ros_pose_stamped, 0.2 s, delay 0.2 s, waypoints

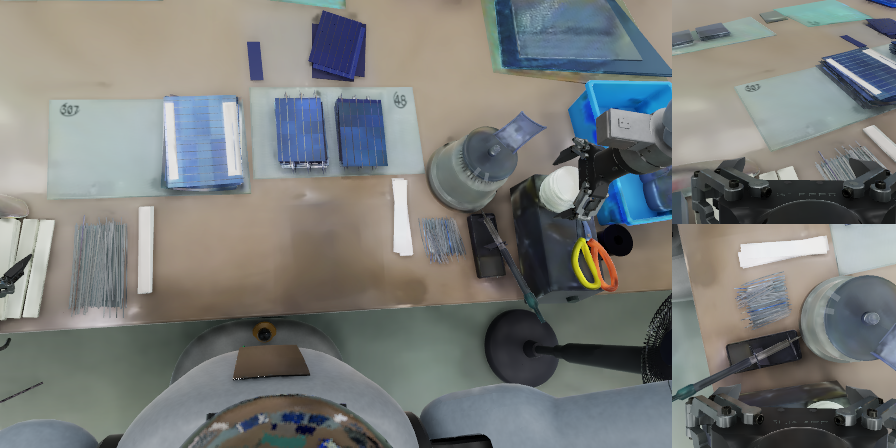R 369 -530 254, -1 0 -100, 99 -17 -1, 103. L 305 442 121, 76 -31 -57, -38 -93 0, 103. Camera 137 11 934, 24 -18 -96, -4 -98 17
right_pose: {position: {x: 0.3687, y: -0.5303, z: 0.2536}, orientation: {x: -0.765, y: -0.644, z: 0.002, w: 0.002}}
right_gripper: {position: 0.1032}
left_pose: {position: {x: 0.3046, y: 0.4419, z: 0.1209}, orientation: {x: 0.870, y: -0.170, z: 0.453, w: 0.090}}
left_gripper: {position: 0.1032}

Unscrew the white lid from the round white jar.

right_pose: {position: {x: 0.4060, y: -0.6368, z: 0.2425}, orientation: {x: -0.768, y: -0.641, z: 0.001, w: -0.002}}
